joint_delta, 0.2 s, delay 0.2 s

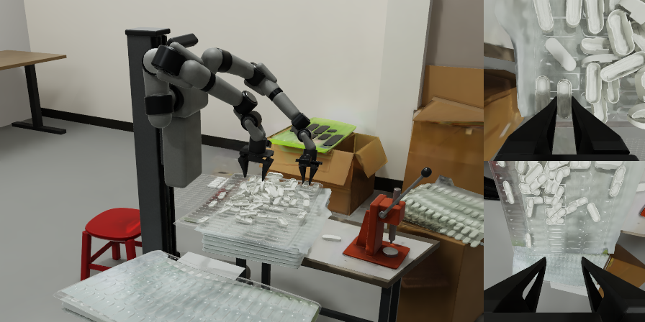R joints -101 50 -104 -114 34 41 -51, 330 -148 269, -9 -2 -100, 100 5 -9, 59. L joints -52 58 -74 -84 12 3 -49, 409 265 101, 1 -34 -94, -100 -4 1, 23. Camera 872 -1632 899, -35 87 -34, 93 37 0

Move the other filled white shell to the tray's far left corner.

R500500500500500500500501 L512490509519494486498493
